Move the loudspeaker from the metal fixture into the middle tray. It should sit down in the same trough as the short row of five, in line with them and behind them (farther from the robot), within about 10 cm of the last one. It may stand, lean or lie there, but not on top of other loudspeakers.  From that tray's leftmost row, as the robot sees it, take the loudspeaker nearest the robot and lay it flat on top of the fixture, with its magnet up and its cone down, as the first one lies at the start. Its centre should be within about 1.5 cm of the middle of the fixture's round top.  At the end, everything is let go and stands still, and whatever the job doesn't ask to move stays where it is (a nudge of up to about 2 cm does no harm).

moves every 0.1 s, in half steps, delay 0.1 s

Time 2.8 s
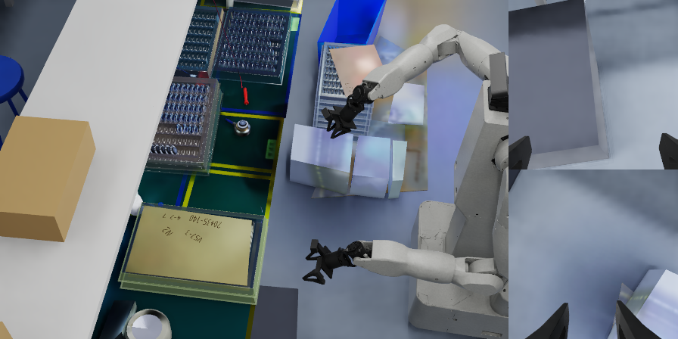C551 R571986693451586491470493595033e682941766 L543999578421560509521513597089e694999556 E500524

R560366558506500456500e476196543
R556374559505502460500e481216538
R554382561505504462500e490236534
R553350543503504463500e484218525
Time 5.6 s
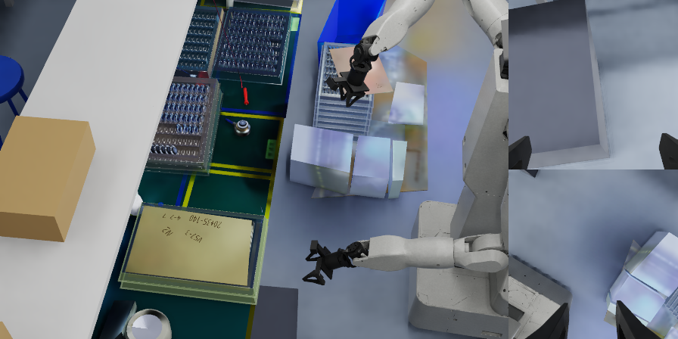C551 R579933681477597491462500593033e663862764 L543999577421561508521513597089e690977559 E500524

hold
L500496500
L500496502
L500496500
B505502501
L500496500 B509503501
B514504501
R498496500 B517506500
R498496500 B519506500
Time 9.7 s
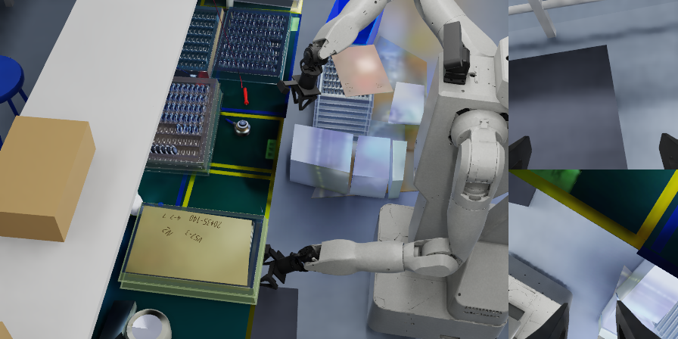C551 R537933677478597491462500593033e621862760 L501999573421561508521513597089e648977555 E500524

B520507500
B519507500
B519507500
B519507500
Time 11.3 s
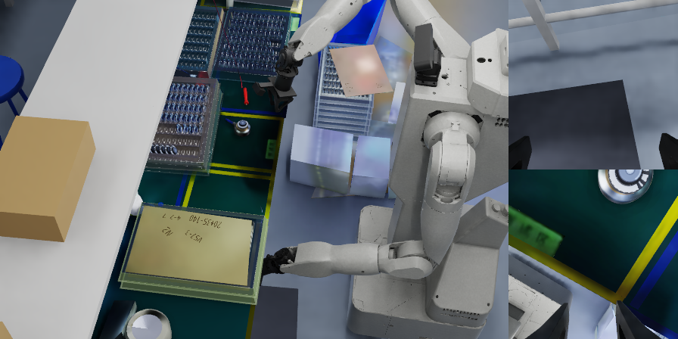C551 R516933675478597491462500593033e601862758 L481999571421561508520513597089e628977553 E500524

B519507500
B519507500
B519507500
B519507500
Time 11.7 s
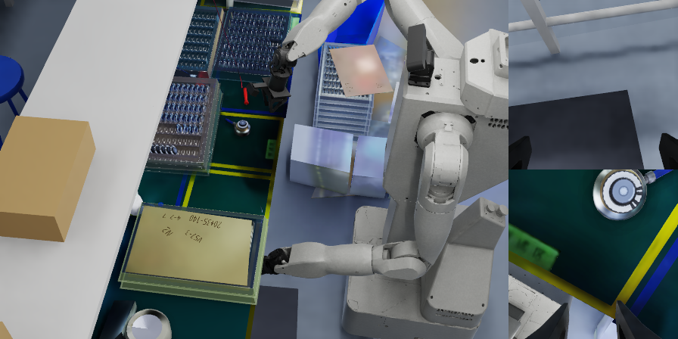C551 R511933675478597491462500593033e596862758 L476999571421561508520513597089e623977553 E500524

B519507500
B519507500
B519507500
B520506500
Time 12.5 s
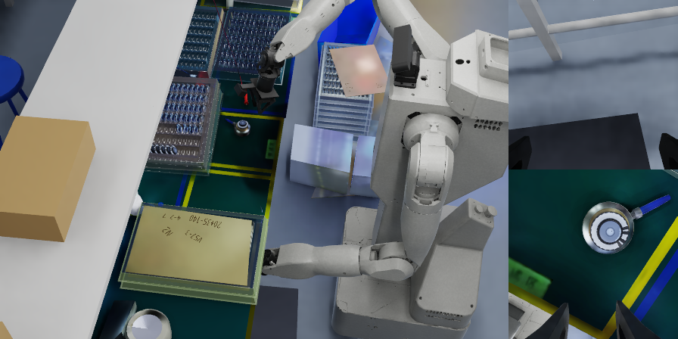C551 R501933674478597491462500593033e586862757 L466999570421561508520513597089e613977552 E500524

B519507500
B519507500
B519507500
B519507500
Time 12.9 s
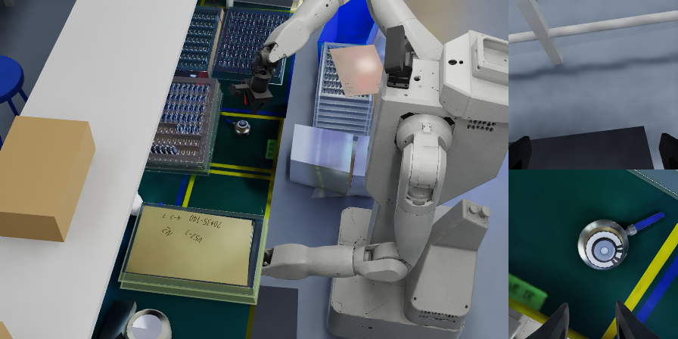C551 R496933673478597491462500593033e581862756 L461999570421561508520513597089e608977551 E500524

B519507500
B519507500
B515505500
B510504500
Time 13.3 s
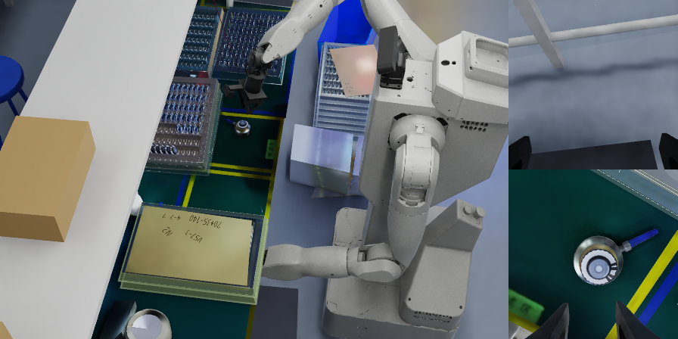C551 R491933673478597491462500593033e576862756 L456999569421561508520513597089e603977551 E500524

B505502500
hold
hold
hold
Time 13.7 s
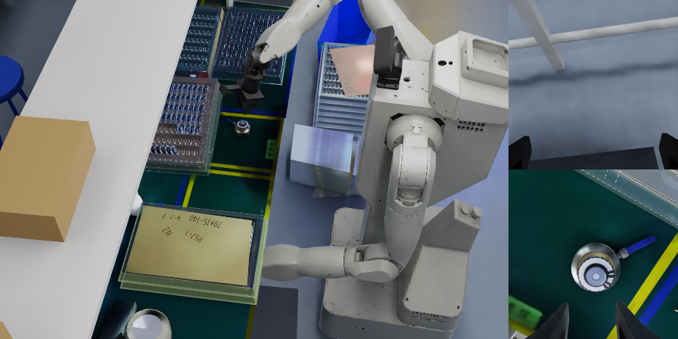C551 R489933673478597491462500593033e574862756 L454999569421561508520513597089e601977551 E500524

R498510502502500500500
R494524503504500497500
R494536501
R494536499503500495500
R498524498
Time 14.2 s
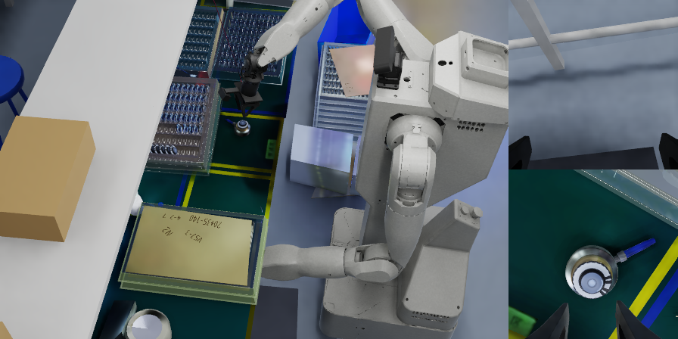C551 R489937673479597492463499593033e573864755 L454999569421561508520513597089e601977551 E500524

R500518498
R500516498
R498516500
R500516498
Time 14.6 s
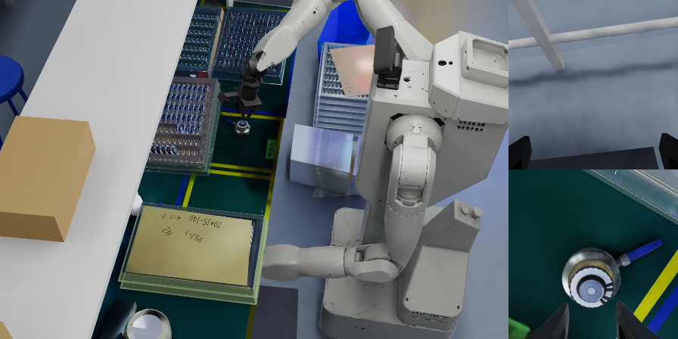C551 R488941673480598493463499593033e571866755 L454999569421561508520513597089e601977551 E500524

R500508498
R500508498
R498510498
R500512498e500520500
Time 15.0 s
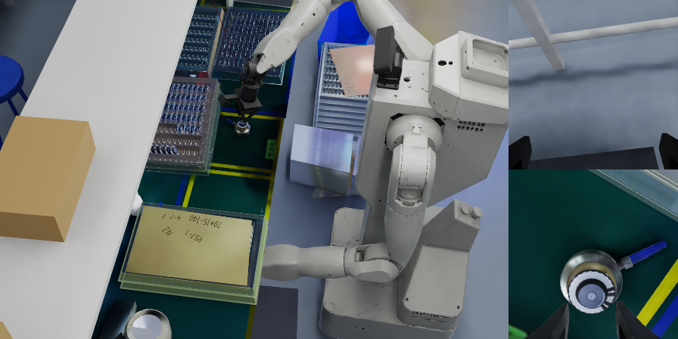C551 R488944673480598493463499593033e571868755 L454999569421561508520513597089e601977551 E500524

R500506498e500518500
R502504500
R503502504
R498496502
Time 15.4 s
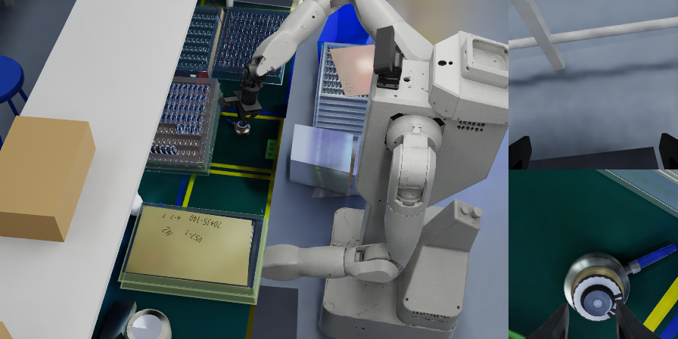C551 R489945672480598492462500593033e571870754 L454999569421561508520513597089e601977551 E500524

R498496502
R498496502
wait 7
R500502502
R500508502
R500512502
R502514500
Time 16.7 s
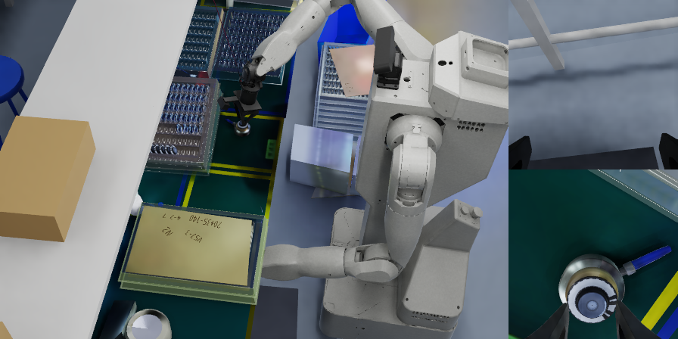C551 R488946673479598493462498592033e571871754 L454999569421561508520513597089e601977551 E500524

R502514500
R502514500
R502508500e502514502
R504504499e502512502
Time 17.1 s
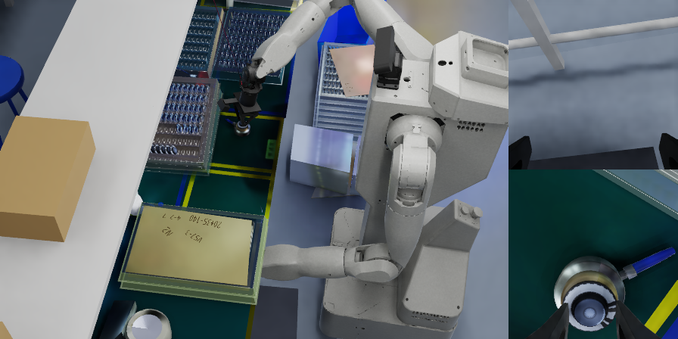C551 R488949673480598493462499592033e571872754 L454999569421561508520513597089e601977551 E500524

R504502499
R504502501
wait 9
R500496500500500498495
R500496500500500498495
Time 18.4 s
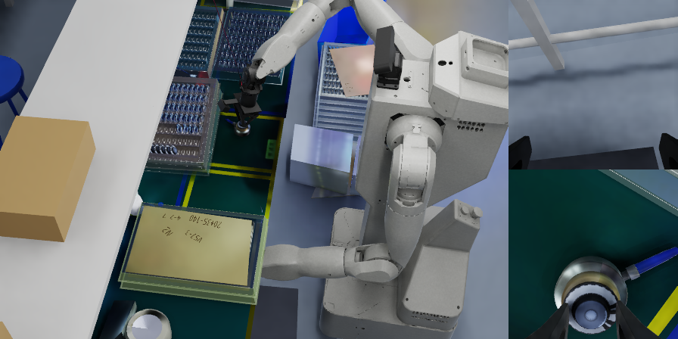C551 R488949673480598493462499593032e571874755 L454999569421561508520513597089e601977551 E500524

R500496498500498500490
R498496498500500500490
R500496498500500500490
R502498500500500500490
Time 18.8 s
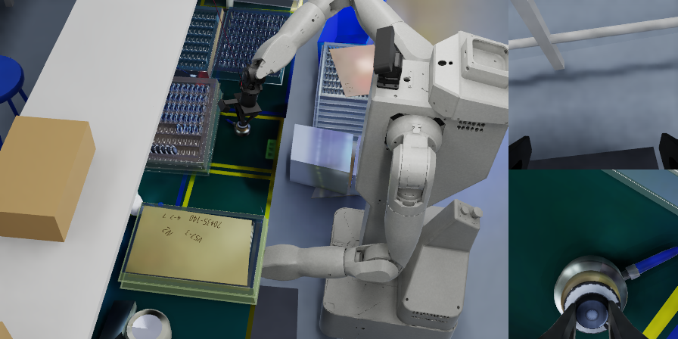C551 R488949673480598493462499593022e571874755 L454999569421561508520513597089e601977551 E500524

R500498500500500500495
R500498500500500500495
R500496500500500500495
R500498500500500500505
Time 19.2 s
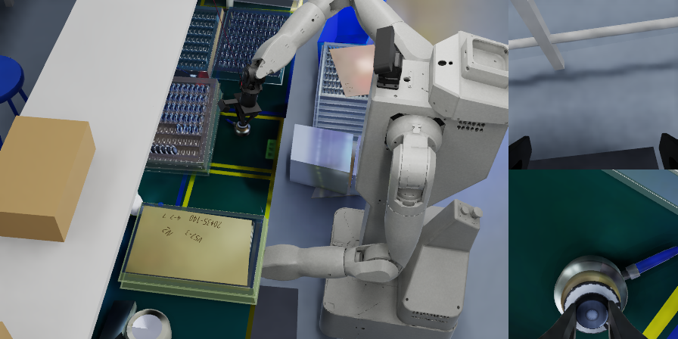C551 R488949673480598492462500593022e571873755 L454999569421561508520513597089e601977551 E500524

R500498500
hold
hold
hold
hold
R500496500
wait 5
R496478499
R492460500
R483434497498502502500
R472412493499502506500
R457402490500504508500
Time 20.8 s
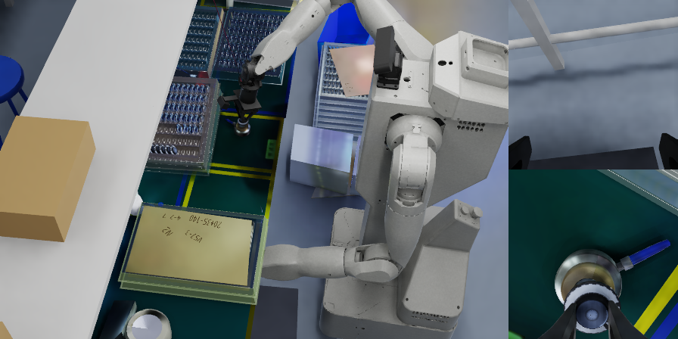C551 R488944674481598492463500593022e571868754 L454999569421561508520513597089e601977551 E500524

R445402490500506508500
R435424488499508506500
R430440485499508504500 L500492502
R433450480499506504500 L496484503
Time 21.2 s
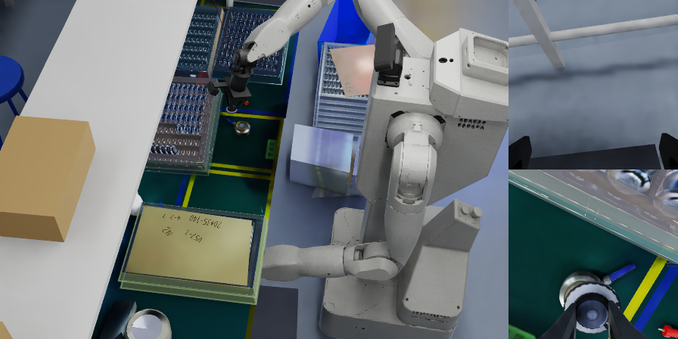C551 R477929673476597493467499594022e567858751 L454999569421561508520513597089e600975551 E500524

R431468478499506504500 L496492503
R425480479499506504500 L500504500
R423488480498506502500 L504510499
R425492477498506502500e452530462 L504506499
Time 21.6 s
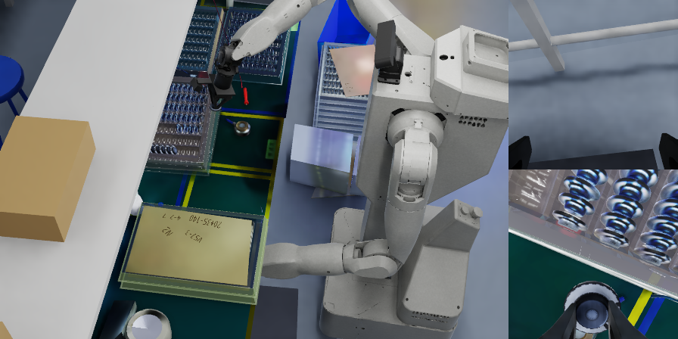C551 R463925671472596493471499596022e559854745 L454999569421560508520513597089e600972552 E500524

R425496477497506505500e454534462
R429506481496506503500
R432510484498504502500
R425498479499504504500
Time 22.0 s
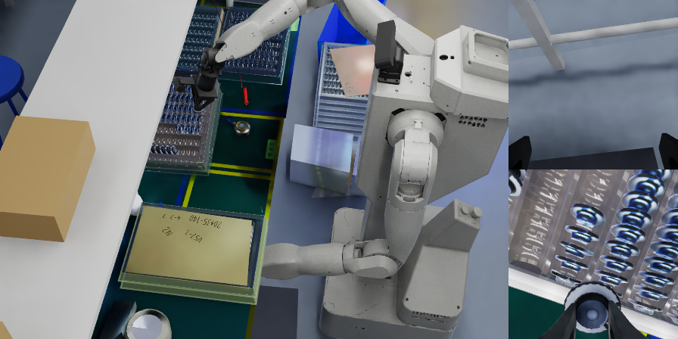C551 R449925668470595493475499597022e550858737 L454999569421560508520513597089e600972552 E500524

R427494477499504504500
R427494477
R427494477498502502500
R437490481
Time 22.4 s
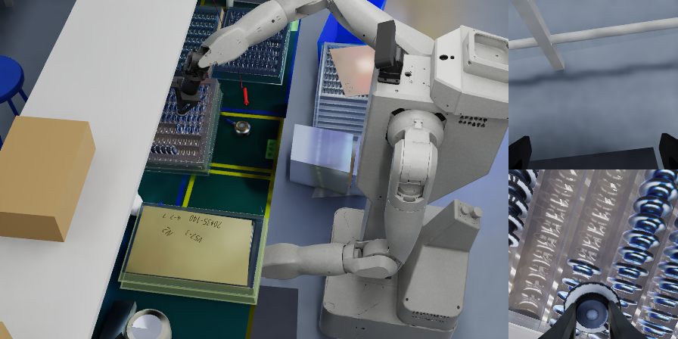C551 R435926665468594493478500597022e543858728 L454999569421560508520513597089e600972552 E500524

R443490478
R448498481
R455506486
R473522489
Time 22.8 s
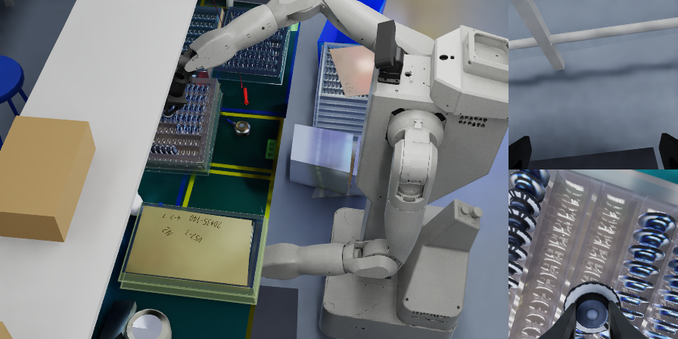C551 R424925663465593493478499598022e537857719 L454999569421560508520513597089e599972552 E500524

R486520488 L500494500e502502500
R488514492 L494488501e504512497
R489508494e497516493 L496492501e506520497
R493502493e500518498 Le511534496
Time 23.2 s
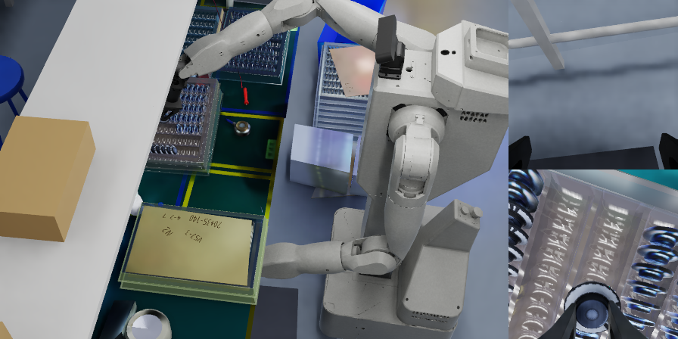C551 R420930662466594493478499598022e534858714 L454999569421561508521513597089e598968552 E500524

R497504493e500522500 L502504500e513540493
R499510492e502524502 L502506500e513540493
R497514494e500526502 L502506498e513540493
R497516494e500528500 L502506498e511540494
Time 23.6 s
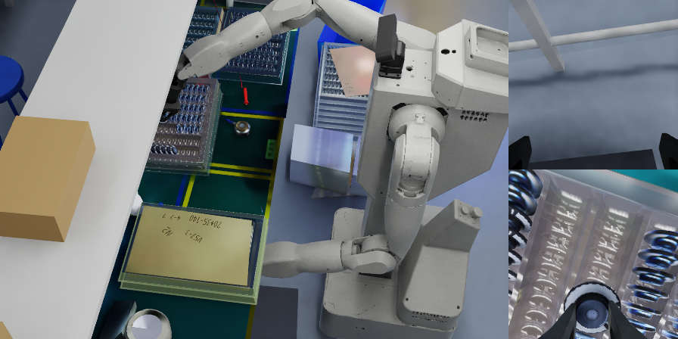C551 R420931662466594493478499598022e533859713 L453999569421560508520513597089e598967552 E500524

R499514494e500524502 L502508498e511536494
R499508494e502520502 L502504498e511532494
R499502494e502516502 Le509530494
R499502496e503514504 Le509528496
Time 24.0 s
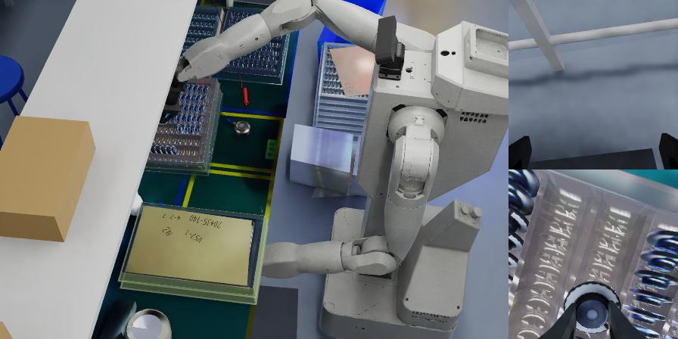C551 R420933662467594493478499598022e533861713 L454999569421560508521513597089e598968552 E500524

R499500496e503512504 Le509528496
R499500496e503512504 Le509528496
Re503514504 Le507528497
Re503514504 Le507528497
Re503512504 Le507528497
Re503514504 Le507528497
Re503514504 Le507528497
Re503514504 Le507528497
Re503514504 Le507528495
R507508505
R514512510
R514522510
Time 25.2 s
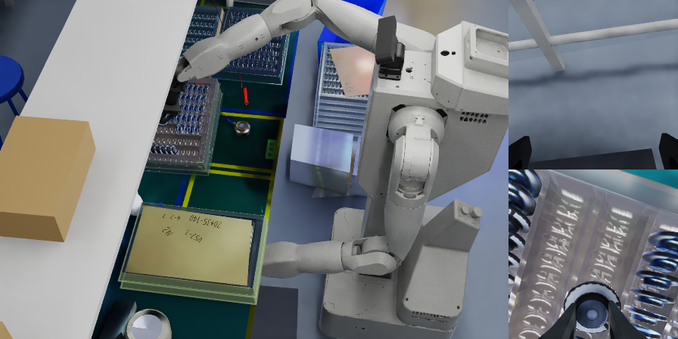C551 R420933661467594493477499597022e533861713 L454999570421560508521513597089e598968552 E500524

R511530514e510542519 L500504500
R506526511e507542513
R508532509
R506532509
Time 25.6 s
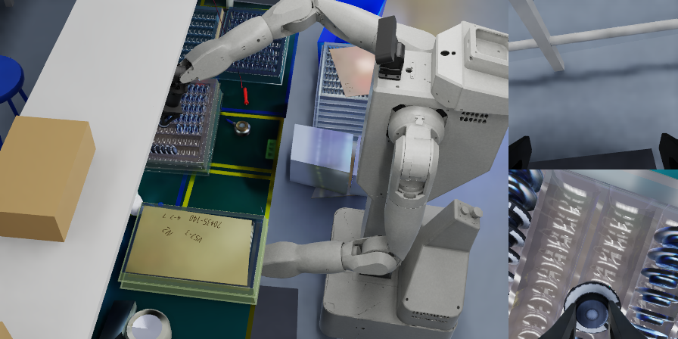C551 R421936662466594492477500597022e534865715 L454999570421560508521513597089e598968552 E500524

R501522506
R500518502
R501518504e503528504
R501522504e505532503
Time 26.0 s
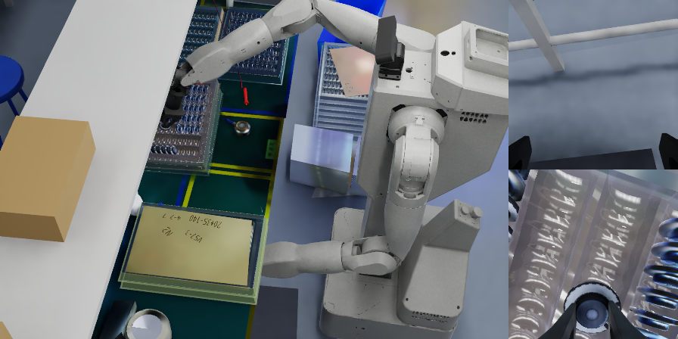C551 R421939662466594493477500597022e534867715 L454999570421560508521513597089e598968552 E500524

R505522503
R504518509
R501508508
R500504508
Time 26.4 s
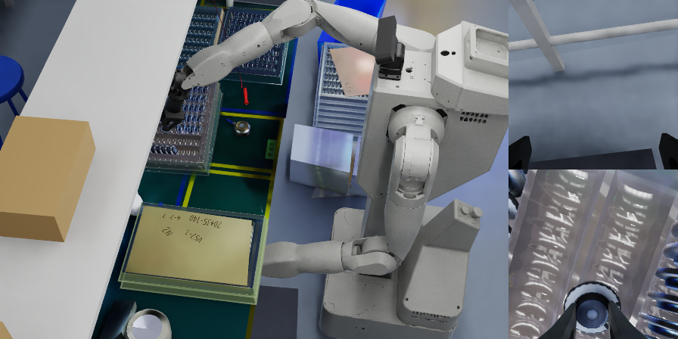C551 R422942661467594492477500597022e534870715 L454999570421560508521513597089e598968552 E500524

R499502506
R499502506
R499502506
R501502504
R501502504
hold
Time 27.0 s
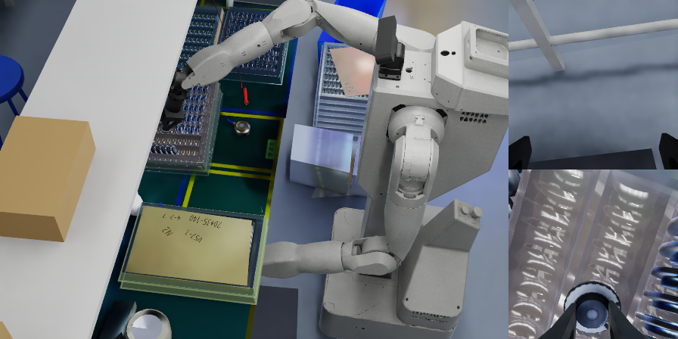C551 R422942662467594492477500597022e534870715 L454999570421560508521513597089e598968552 E500524

hold
R500502498500500500514
R500504498500500500508
hold
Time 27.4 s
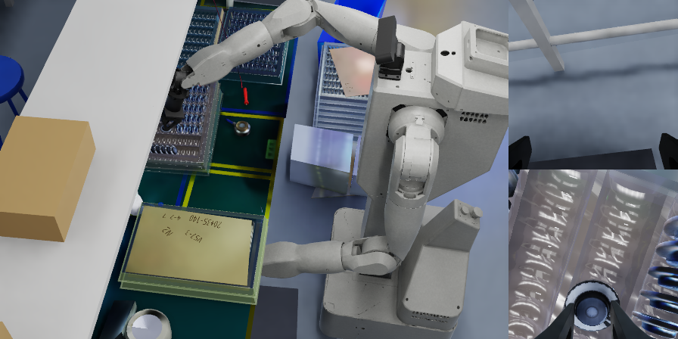C551 R422942662467594492478500597029e534870715 L454999570421560508521513597089e598968552 E500524

R502504498
hold
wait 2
R500488500
R500472500
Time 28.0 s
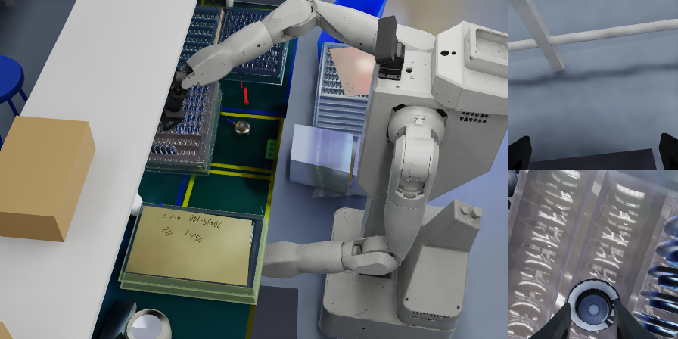C551 R422942663467594493478500597030e535870716 L454999570421560508521513597089e598968552 E500524

R500448492500506508500
R505430485499510516500
R526448463496512521500e526528540
R541474456496514521500e528556542
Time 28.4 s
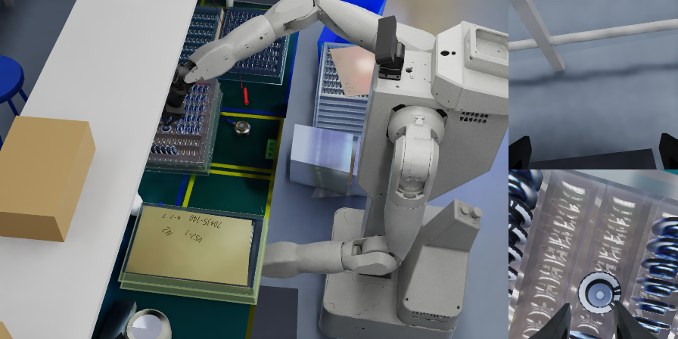C551 R422932660460591495483498598030e536866718 L454999569421560508521513597089e598968552 E500524

R547508457495512515500e524564532
R560540452498510511500
R554530449499512514500
R550512442497512519500
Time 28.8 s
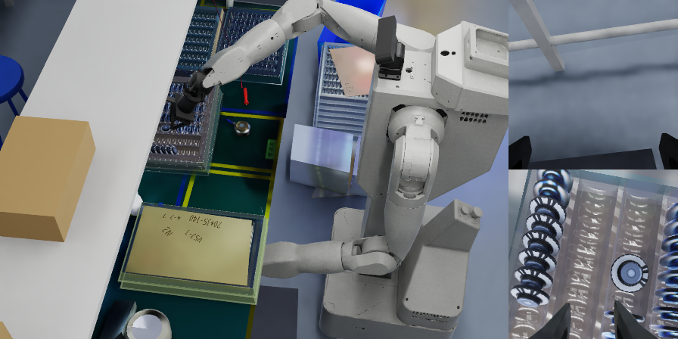C551 R430930652448585499493497600030e540874723 L454999569421560508521513597089e598968552 E500524

R547502438496512521500e511550502
R546506443496512521500e504526499
R546524453496510513500
R524536467500508510500
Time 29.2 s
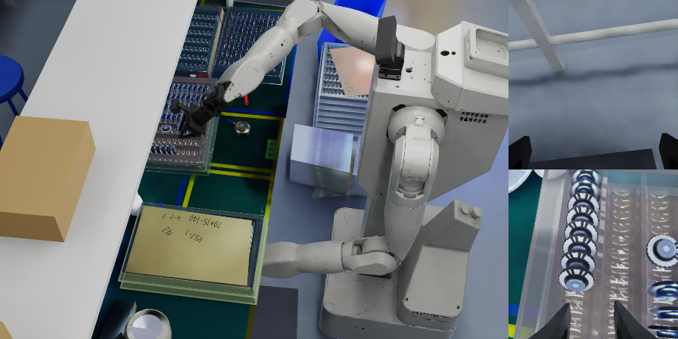C551 R439931641436577502502499600030e541878724 L454999569421560508521513597089e598968552 E500524

R491508473499510518500
R486504468499508516500
R492524481
R488518490e498536490
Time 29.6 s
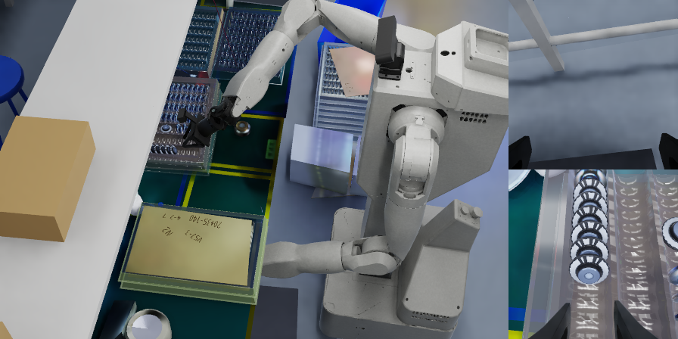C551 R440935637430571507509499600030e538874721 L454999569421560508521513597089e598968552 E500524

R484512499e506550497
R490522502e508550499
R497532505
R496524503
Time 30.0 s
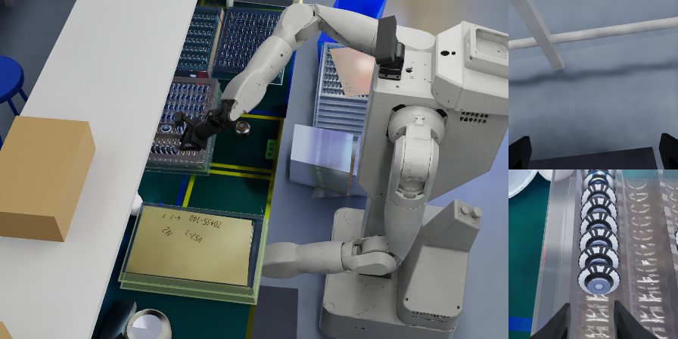C551 R437937636429570506508500600030e538879719 L454999569421561508521513597089e598968552 E500524

R492510500e506536497 L498496502
R489500498e506538497 L498496502
R497508496e506530499 L498496502
R504516501e504518501
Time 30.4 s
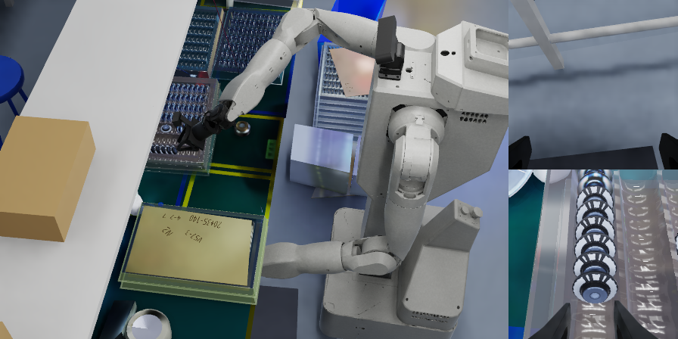C551 R435938637429570506509500600030e538883718 L454999569421561508521513597089e598968552 E500524

R502506500
hold
hold
hold
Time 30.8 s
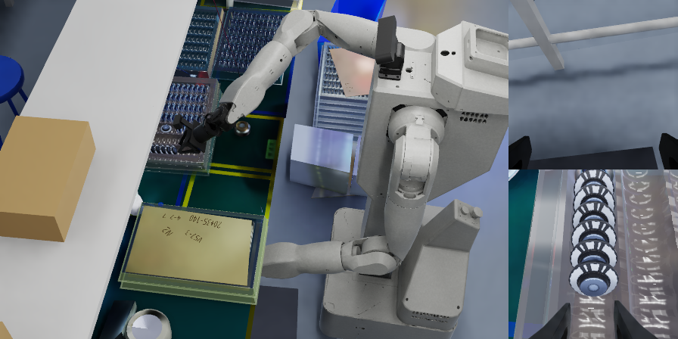C551 R436941637430571506509500600030e539885718 L454999569421561508521513597089e598968552 E500524

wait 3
R498502498
R494504499
R491506498
R491508498e503520495
R491510498e503524495
R496516499
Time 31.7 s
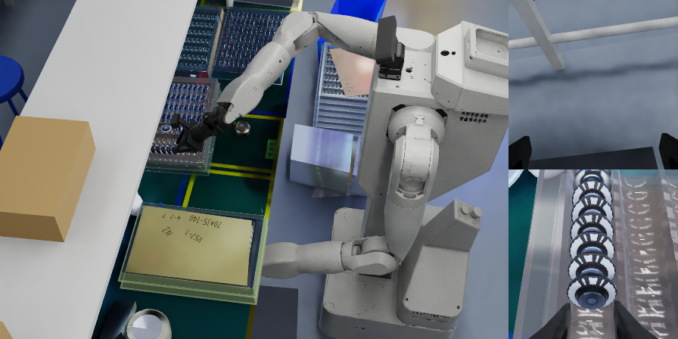C551 R433940637429570507509500600030e538886717 L454999569421561508521513597089e598968552 E500524

R496518499
R491512498
R491508498
R493508497
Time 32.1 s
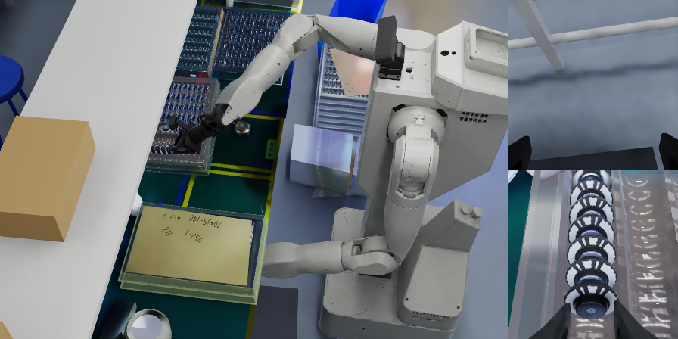C551 R431942637429570507509500600030e538888716 L454999569421561508521513597089e598968552 E500524

R498508498
R500506498
R502504498
R504502497
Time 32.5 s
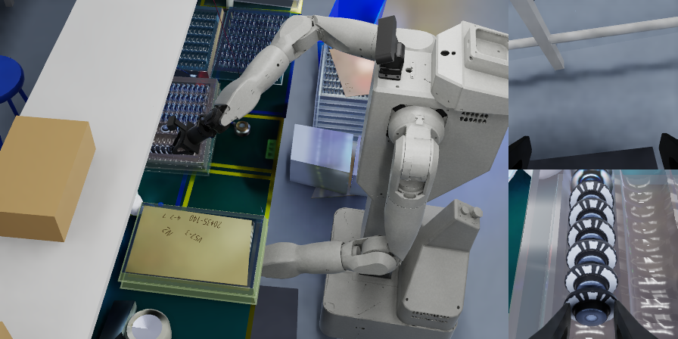C551 R430943637429570507509500600030e538889716 L454999569421561508521513597089e598968552 E500524

R504502497
hold
hold
hold
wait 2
